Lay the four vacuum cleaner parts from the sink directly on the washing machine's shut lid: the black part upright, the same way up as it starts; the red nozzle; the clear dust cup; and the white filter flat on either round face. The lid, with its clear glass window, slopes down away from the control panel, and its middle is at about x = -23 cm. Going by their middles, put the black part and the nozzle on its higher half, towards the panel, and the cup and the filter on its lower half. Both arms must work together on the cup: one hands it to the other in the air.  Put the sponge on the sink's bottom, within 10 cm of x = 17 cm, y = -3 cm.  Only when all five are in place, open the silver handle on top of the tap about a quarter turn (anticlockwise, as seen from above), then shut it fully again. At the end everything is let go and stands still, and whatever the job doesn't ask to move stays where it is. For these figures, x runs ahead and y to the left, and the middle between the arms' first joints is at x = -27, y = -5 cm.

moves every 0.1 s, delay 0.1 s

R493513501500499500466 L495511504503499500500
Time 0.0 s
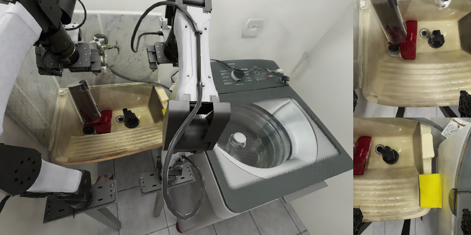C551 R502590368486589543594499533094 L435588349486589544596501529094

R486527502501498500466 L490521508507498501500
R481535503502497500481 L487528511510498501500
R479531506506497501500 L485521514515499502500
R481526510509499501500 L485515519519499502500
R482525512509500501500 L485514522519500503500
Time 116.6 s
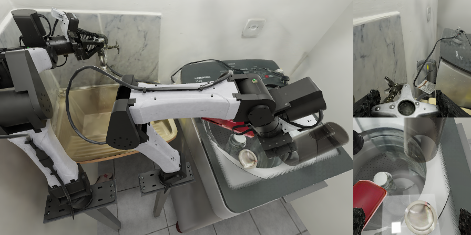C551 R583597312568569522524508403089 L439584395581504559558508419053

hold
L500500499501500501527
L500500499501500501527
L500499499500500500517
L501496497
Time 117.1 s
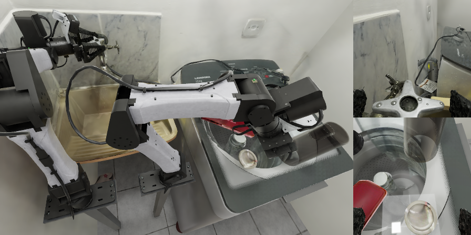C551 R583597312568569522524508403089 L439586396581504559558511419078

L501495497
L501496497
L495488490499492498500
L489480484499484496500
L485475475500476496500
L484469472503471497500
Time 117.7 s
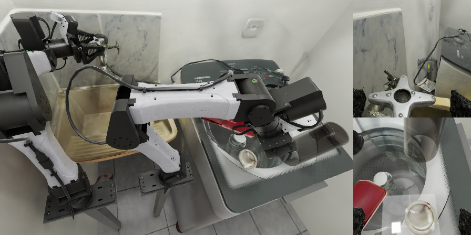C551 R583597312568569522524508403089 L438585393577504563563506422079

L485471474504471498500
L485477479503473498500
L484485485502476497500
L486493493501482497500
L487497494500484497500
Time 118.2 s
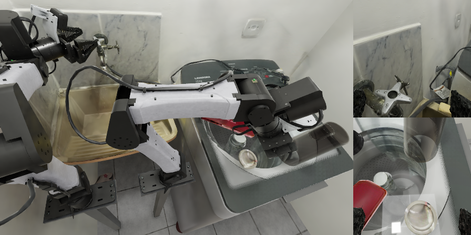C551 R583597312568569522524508403089 L435575382558501582581507442079

L488498494499485497500
L489497491500486497500
L490495490500487497500
L490496491500487497500
L490498492499488497500
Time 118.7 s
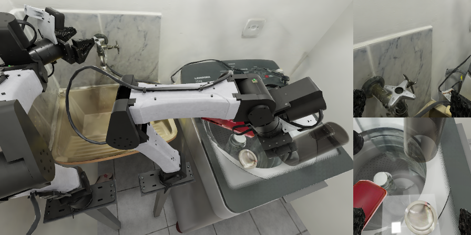C551 R583597312568569522524508403089 L433573379547500588588506453079

L491499492499488497500
L492500494499490497500
L493502496499492498500
L493503498499494498500
L494504499499495498500
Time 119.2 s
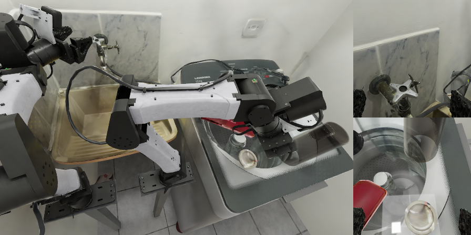C551 R583597312568569522524508403089 L432572377541500591591505459079

L495503498500495499500
L495502498500495499500
L496500498500496499500
L498498499
L499498499
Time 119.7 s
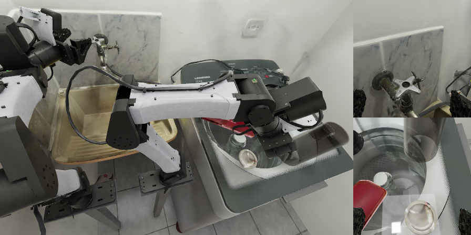C551 R583597312568569522524508403089 L431573377538500593593503462079

hold
hold
hold
hold
hold
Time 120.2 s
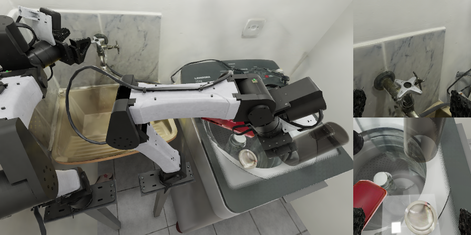C551 R583597312568569522524508403089 L430573377536500593593503464079

hold
hold
hold
hold
hold
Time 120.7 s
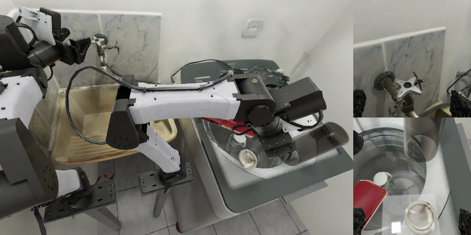C551 R583597312568569522524508403089 L430573377536500593593503464079

hold
hold
hold
hold
hold
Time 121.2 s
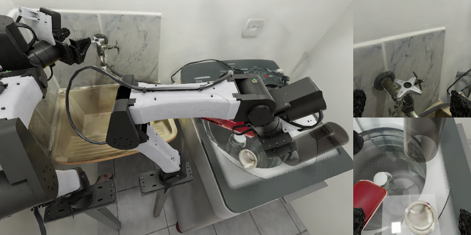C551 R583597312568569522524508403089 L430573377536500593593503464079

done
